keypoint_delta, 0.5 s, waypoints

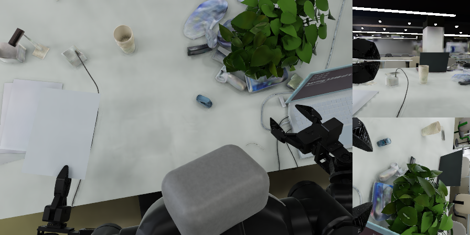R 349 893 180, -37 57 73, 89 1 45, 92. L -360 913 -11, 10 8 99, -1 100 -8, 1. Camera 1130, 0 98 17, 100 0 0

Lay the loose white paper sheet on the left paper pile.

L398617564514497498514506497
